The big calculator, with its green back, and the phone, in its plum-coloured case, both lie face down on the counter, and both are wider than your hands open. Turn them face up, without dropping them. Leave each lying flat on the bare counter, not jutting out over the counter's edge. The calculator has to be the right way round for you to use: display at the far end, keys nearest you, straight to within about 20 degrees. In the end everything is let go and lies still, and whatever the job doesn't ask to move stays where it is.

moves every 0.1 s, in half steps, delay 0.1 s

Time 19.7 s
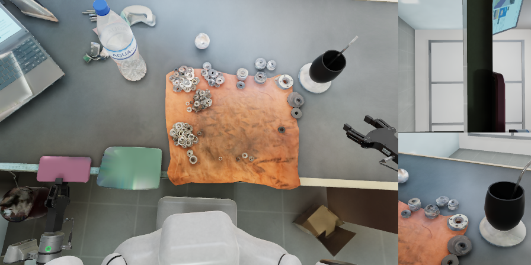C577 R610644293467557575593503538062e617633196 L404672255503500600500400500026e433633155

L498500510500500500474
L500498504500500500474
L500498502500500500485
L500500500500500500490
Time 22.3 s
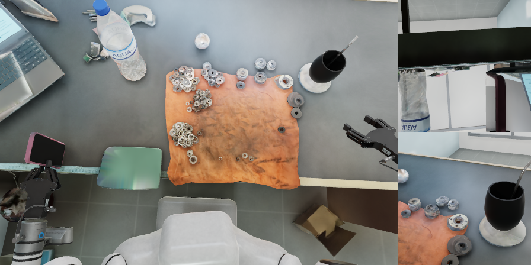C577 R610644293467557575593503538062e617633196 L403651266502501600401514502010e418609153

L502490502497502398490e471476515
L504490502499502396490e473480517
L502492502499500398490
L502494504499500398490
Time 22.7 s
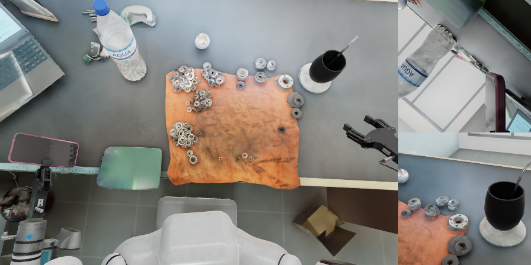C577 R610644293467557575593503538062e617633196 L403651266503501600440580501010e411604156

L500492504499500398490
L502492502499502398490
L500492502499502444490
L500494502502502490490
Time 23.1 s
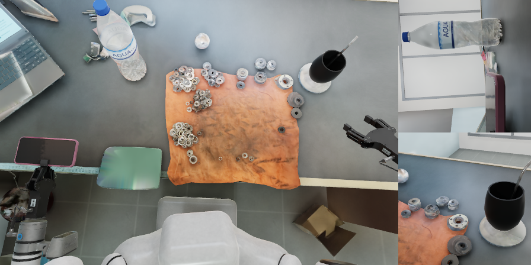C577 R610644293467557575593503538062e617633196 L404651266503501600500600499010e406602160

L500494502
L500494502
L500496500
L500496500
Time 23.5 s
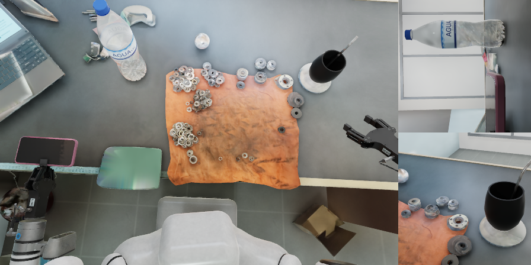C577 R610644293467557575593503538062e617633196 L404651266504501600499600500010e405601161

L500496502
hold
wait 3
L499526486
L499552472
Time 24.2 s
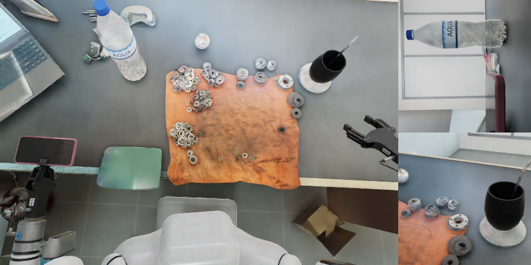C577 R610644293467557575593503538062e617633196 L404651266504500600499600501010e406604161

L498564466
L499552472
L499544478
L499538482
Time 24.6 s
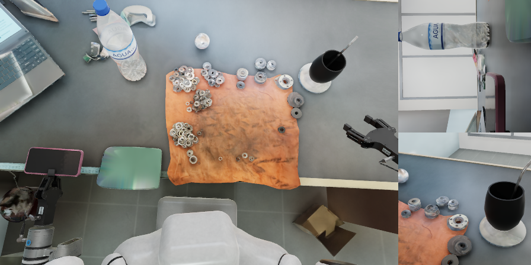C577 R610644293467557575593503538062e617633196 L403663259504500600499600500010e407612161

L501530486
L501522488
L500518490
L500514492
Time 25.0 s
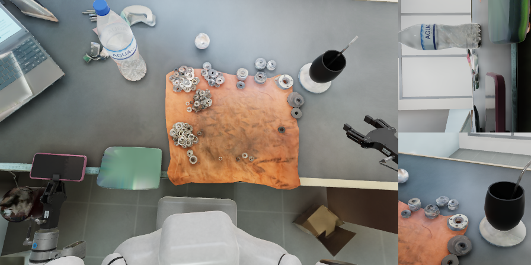C577 R610644293467557575593503538062e617633196 L403668257504500600499600500010e408617161

L500514496
L502516500
L502516500
L502512500
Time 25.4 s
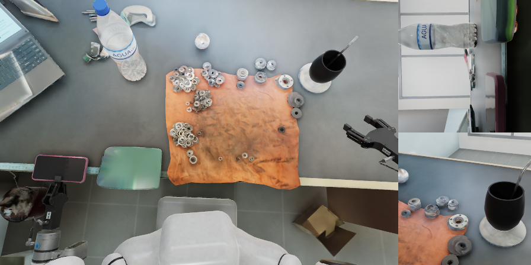C577 R610644293467557575593503538062e617633196 L403671256504500600499600500010e409619161

L500508500
L500506500
L502504500500500498520
L502502500500500498520
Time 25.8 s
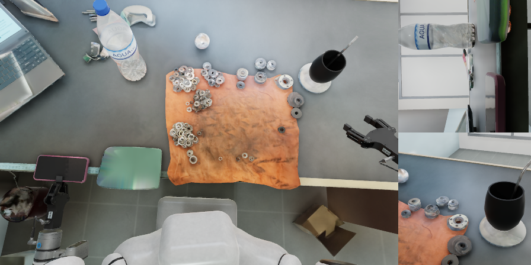C577 R610644293467557575593503538062e617633196 L403672257503500600500600500012e409620162

L502502500498500500516
L500504500
L500504498
L498504498
